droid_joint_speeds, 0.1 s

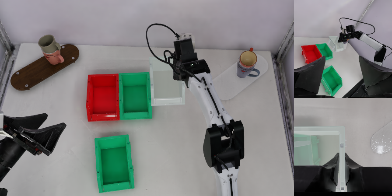R joints 17 129 122 -43 9 10, 549 -154 155, 67 6 -74, 8 -100 0, 10. L joints -5 31 55 -16 26 -31, 204 203 413, 85 -51 14, -51 -72 47, 83. Camera -179 -64 1196, 51 2 -86, 5 -100 0

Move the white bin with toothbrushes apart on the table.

[0.00, 0.01, 0.03, -0.03, 0.00, 0.00, 1.00, 0.00, 0.00, 0.00, 0.00, 0.00, 0.00, 0.00]
